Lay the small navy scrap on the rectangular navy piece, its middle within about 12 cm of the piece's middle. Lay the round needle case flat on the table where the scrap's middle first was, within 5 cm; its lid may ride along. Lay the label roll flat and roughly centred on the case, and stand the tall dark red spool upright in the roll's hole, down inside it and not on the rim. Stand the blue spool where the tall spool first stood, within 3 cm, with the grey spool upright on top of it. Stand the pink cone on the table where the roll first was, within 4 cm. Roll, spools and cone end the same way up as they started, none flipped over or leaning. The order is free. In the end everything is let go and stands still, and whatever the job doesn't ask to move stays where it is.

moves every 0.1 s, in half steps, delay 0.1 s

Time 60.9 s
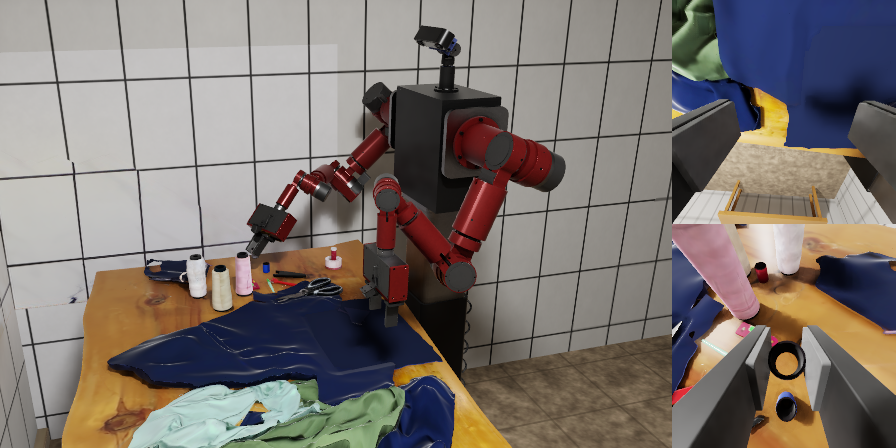C520 R437696729450570449429500570021e501657824 L529679591499600500465500594078e573657604

R535528534
R515514516
R504506506
hold
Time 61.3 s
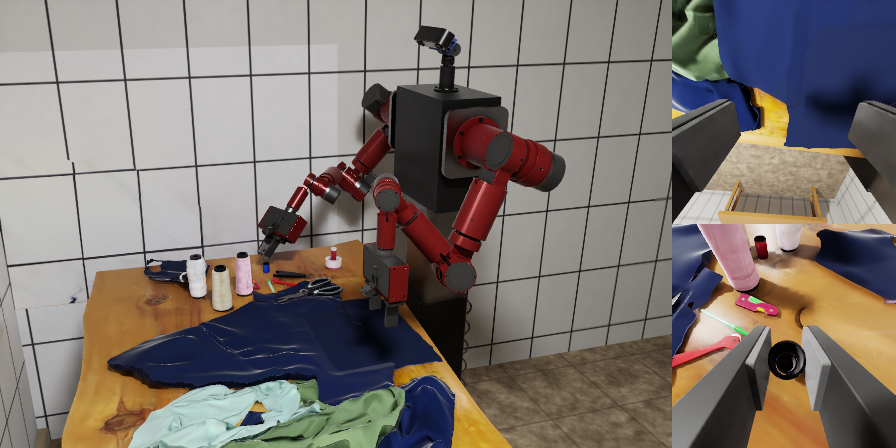C520 R443700735450571450429500571021e506660832 L529679591499600500465500594078e573657604

hold
R500508500
R499516497
R499516497
R501512498
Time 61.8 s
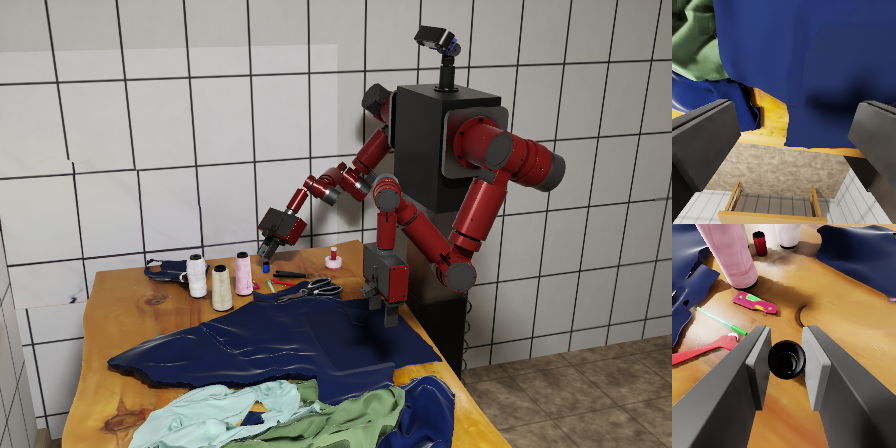C520 R443702735450571450429500571021e507661832 L529679591499600500465500594078e573657604

R500508500
R500506500
R500504500500502500522
R502502501500502500522
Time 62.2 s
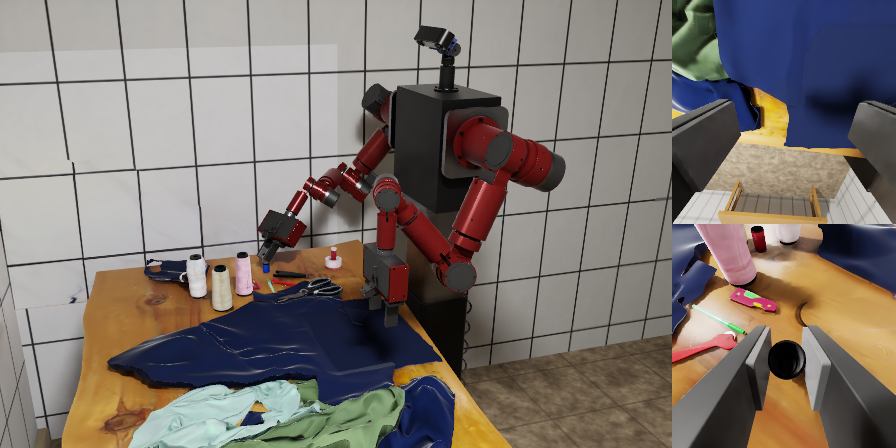C520 R443704735450571450429500571028e507661831 L529679591499600500465500594078e573657604

R503500499500500500509
hold
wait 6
R502482501
R501464503
